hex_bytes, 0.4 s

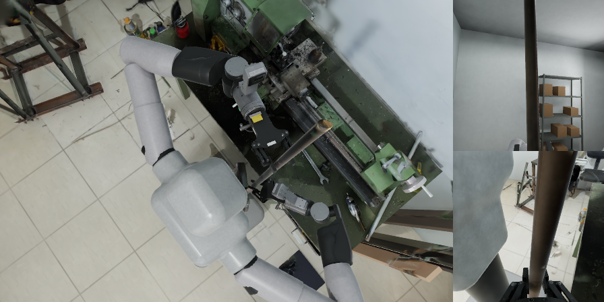R 97 1125 68, -82 42 38, 45 7 89, 16. L 122 671 90, 38 -25 -89, -92 -5 -38, 38. Camera 1329, 0 99 17, 100 0 0

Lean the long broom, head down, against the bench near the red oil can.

8057FF801800800800FFF80180880C7F38087F7FFF
